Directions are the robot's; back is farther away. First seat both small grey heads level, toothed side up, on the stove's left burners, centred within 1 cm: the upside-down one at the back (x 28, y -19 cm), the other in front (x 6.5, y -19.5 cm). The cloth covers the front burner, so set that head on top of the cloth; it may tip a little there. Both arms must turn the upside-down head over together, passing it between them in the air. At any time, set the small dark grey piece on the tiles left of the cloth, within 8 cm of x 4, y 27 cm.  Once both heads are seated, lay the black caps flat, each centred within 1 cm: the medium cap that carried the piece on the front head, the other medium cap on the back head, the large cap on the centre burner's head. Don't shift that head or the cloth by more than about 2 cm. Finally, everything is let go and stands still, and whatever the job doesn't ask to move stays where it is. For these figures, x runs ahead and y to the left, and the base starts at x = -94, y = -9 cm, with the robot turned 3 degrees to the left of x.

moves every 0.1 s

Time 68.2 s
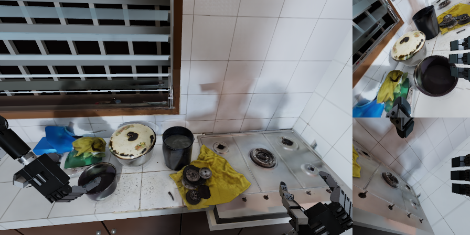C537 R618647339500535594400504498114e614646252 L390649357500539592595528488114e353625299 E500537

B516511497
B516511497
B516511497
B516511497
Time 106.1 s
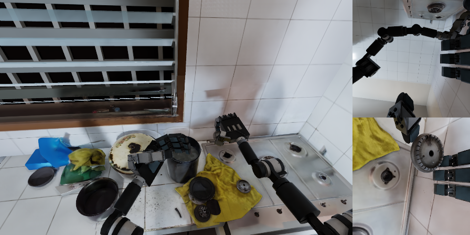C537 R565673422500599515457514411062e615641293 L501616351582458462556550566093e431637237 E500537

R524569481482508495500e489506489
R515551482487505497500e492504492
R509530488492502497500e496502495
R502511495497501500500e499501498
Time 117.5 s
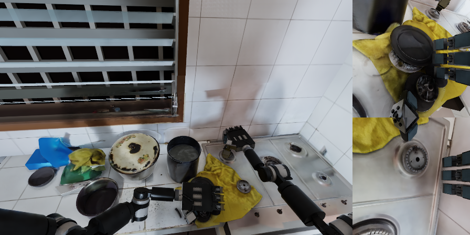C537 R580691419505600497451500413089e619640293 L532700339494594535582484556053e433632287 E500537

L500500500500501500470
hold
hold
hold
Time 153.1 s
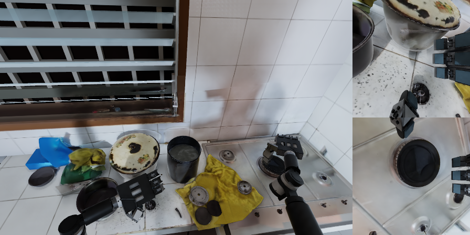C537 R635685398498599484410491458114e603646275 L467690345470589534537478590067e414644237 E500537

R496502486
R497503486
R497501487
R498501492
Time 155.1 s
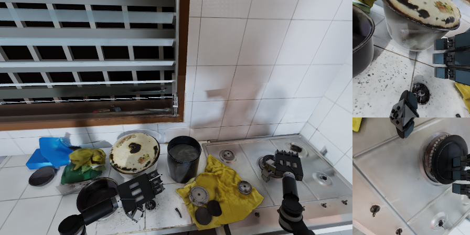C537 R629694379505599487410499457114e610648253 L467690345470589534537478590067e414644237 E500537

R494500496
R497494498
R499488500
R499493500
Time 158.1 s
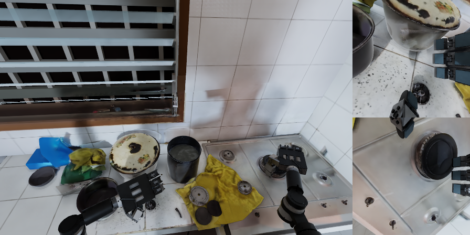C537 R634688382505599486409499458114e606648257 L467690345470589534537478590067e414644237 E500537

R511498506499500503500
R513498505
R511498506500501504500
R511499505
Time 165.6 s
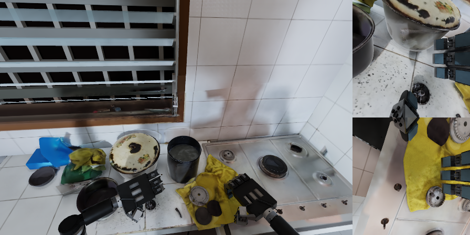C537 R569692334517598492476496403086e638637226 L467690345470589534537478590067e414644237 E500537

R496504489499500498500
R497505492500500498500
R498506493500501497500
R499510496
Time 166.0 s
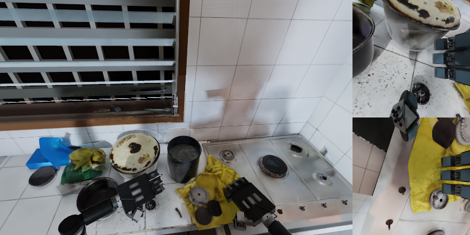C537 R568694330520598491475497403086e634636223 L467690345470589534537478590067e414644237 E500537

R499513499
R501514500
R500507503
R500501506
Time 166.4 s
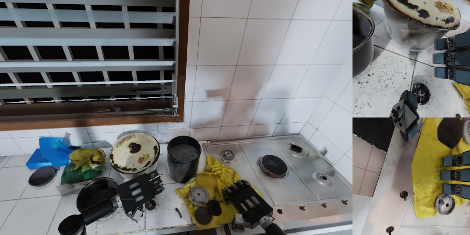C537 R568698331520598491475496403086e634637224 L467690345470589534537478590067e414644237 E500537

R499500506
R499500506
R500495503
R500489501
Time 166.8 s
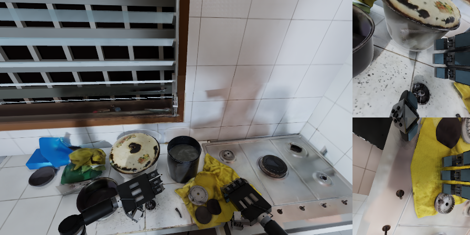C537 R568697333521597491475497403086e634638226 L467690345470589534537478590067e414644237 E500537

R500490501
R495493498502499501500
R490494497504499502500
R489494497504499502500
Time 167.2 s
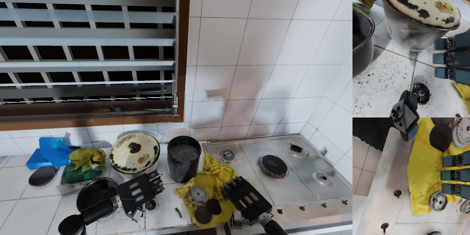C537 R565693332519598495476500403086e633638225 L467690345470589534537478590067e414644237 E500537

R490494498504499501500
R494496499
R494500498502500501500
R492502498503500502500
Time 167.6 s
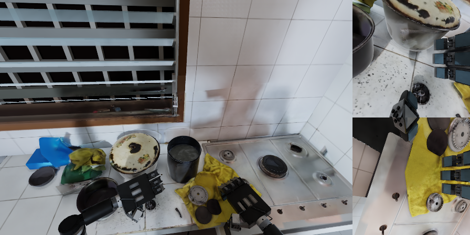C537 R562693331518598499477503403086e634637224 L467690345470589534537478590067e414644237 E500537

R492502498503499502500
R493501499503499501500
R494501499503500500500
R494501498502500501500
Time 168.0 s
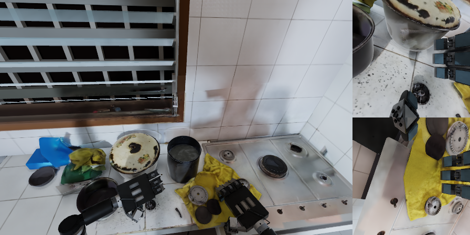C537 R559694330516599503477507403087e634638225 L467690345470589534537478590067e414644237 E500537

R496501499
R497501499502500500500
R496501499
R496502499501499501500
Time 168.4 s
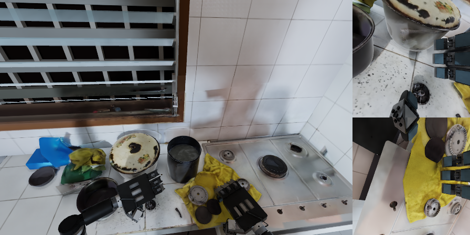C537 R558694330516599505478509403087e633638225 L467690345470589534537478590067e414644237 E500537

R497502500502499501500
R497502500
R497501500
R498501499501500501500
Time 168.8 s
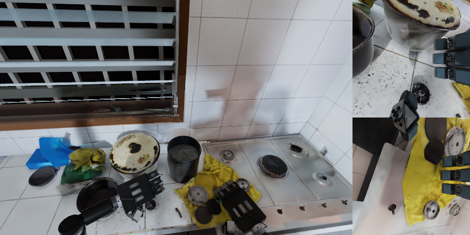C537 R556695330514599507478510403087e633639226 L467690345470589534537478590067e414644237 E500537

R498501499
R498501500
R498501500501500500500
R498501499
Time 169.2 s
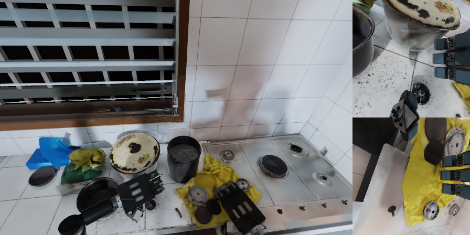C537 R556695329514599509478512403087e633639226 L467690345470589534537478590067e414644237 E500537

R498501499
R498501500501500501500
R498501500
R498501500
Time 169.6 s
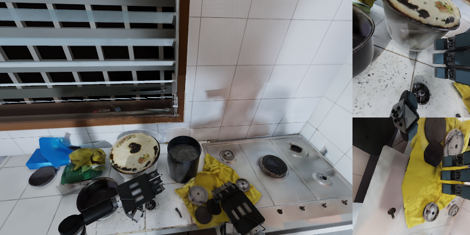C537 R555696329513599510478512403087e632639227 L467690345470589534537478590067e414644237 E500537

R498501500501500500500
R497501499
R498501499
hold
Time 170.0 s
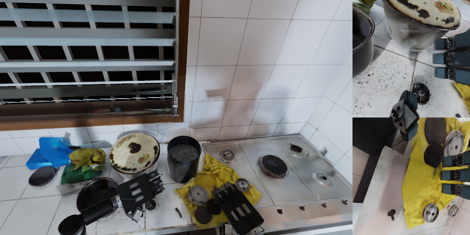C537 R554696329513599510478513403087e631640227 L467690345470589534537478590067e414644237 E500537

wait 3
R498503503
R495506505
R496510504
R498512503
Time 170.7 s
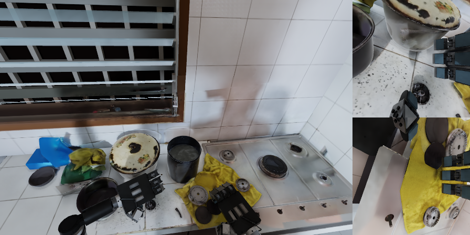C537 R553700330513599510478513403087e630641229 L467690345470589534537478590067e414644237 E500537

R499508502
R499506501
R500507500
R502505494
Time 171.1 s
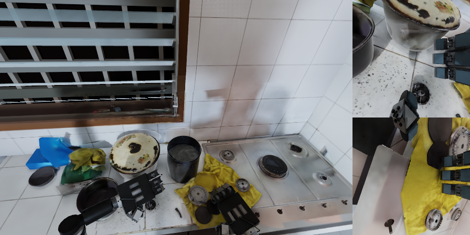C537 R552702331513599511478514403087e629642230 L467690345470589534537478590067e414644237 E500537

R503501489
R503501487
R503501486
R503500487
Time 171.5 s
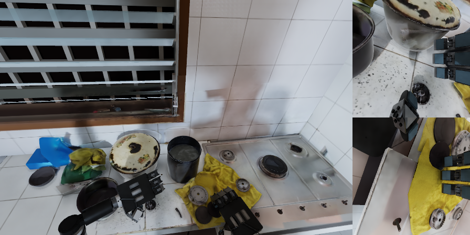C537 R554702326512599511478514404087e631640227 L467690345470589534537478590067e414644237 E500537

R503500488
R502500492
R502501492
R502501491
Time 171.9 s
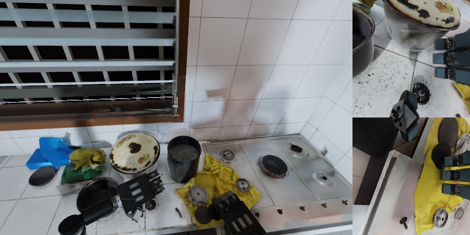C537 R555702322512599511478514404087e632639224 L467690345470589534537478590067e414644237 E500537

R502500491
R501494495
R501488499
R499489504
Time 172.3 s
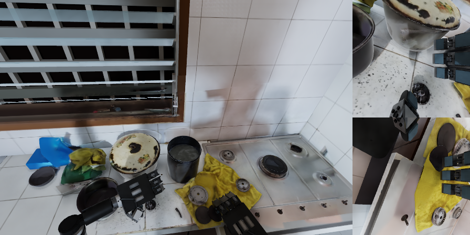C537 R554699320513599511478514403087e633637222 L467690345470589534537478590067e414644237 E500537

R498492509
R498492511
R498494508
R499498503
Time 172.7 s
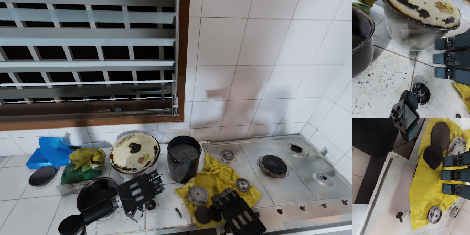C537 R553697323513599511479513403087e632638223 L467690345470589534537478590067e414644237 E500537

hold
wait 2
R502503501
R503507501
R502510501
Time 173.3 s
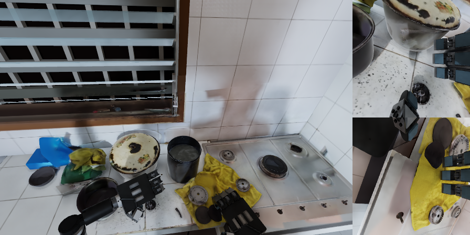C537 R554699323513599510478513403087e632638224 L467690345470589534537478590067e414644237 E500537

R501512501
R501511501
R500509500
R502505496
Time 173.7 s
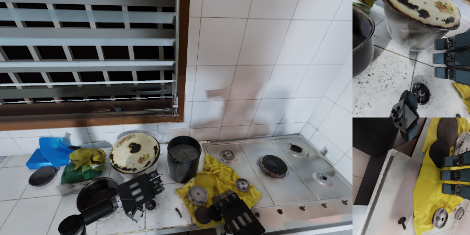C537 R555702324512599511477513403087e632639225 L467690345470589534537478590067e414644237 E500537

R504501493
R505500491
R505501491
R503501494
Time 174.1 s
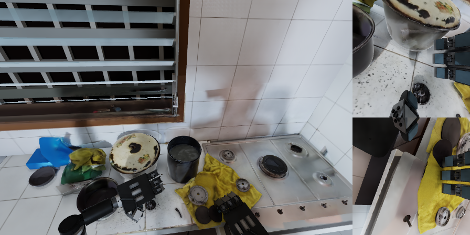C537 R556702321512599511477514404087e633638224 L467690345470589534537478590067e414644237 E500537

R501494498
R500488499
R497489503
R496492508
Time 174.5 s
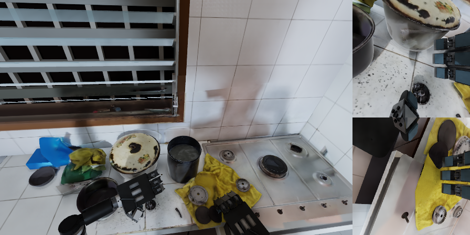C537 R556699320513599511479513403087e634637223 L467690345470589534537478590067e414644237 E500537

R494492509
R496494507
R499498503
hold
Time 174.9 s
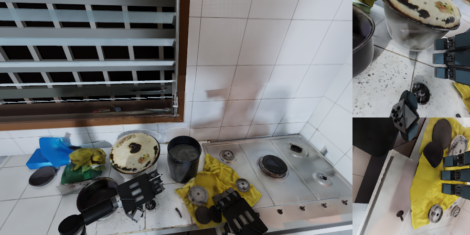C537 R555697323513599511479513403087e633638223 L467690345470589534537478590067e414644237 E500537

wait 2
R499502499500500499500
R499504497499500497500
R499507497498500497500
R499509498497500497500
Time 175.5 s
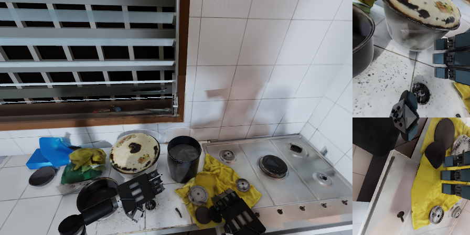C537 R554699322516598509479512403087e632638223 L467690345470589534537478590067e414644237 E500537

R500509500
R500509500
R501505495
R502501491
